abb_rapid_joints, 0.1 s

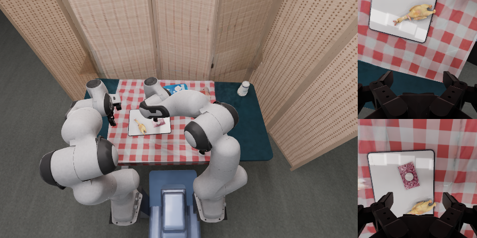R joints 16 14 18 -120 -6 134 82, 476 73 169, 0 0 -100, -100 -1 0, 85. L joints 13 -15 -2 -146 -1 131 39, 421 332 222, 0 0 -100, -96 -30 0, 85. Camera -198 -43 1251, 51 -2 -86, -3 -100 1
T_ROB_R: MoveAbsJ [16.2,14.0,18.4,-120.4,-5.8,133.6,82.2], vmax, fine, tool0;
T_ROB_R: g_MoveTo 84.9;
T_ROB_L: MoveAbsJ [13.2,-14.9,-2.1,-146.1,-0.8,131.0,39.4], vmax, fine, tool0;
T_ROB_L: g_MoveTo 85.0;

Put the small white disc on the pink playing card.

Stop;
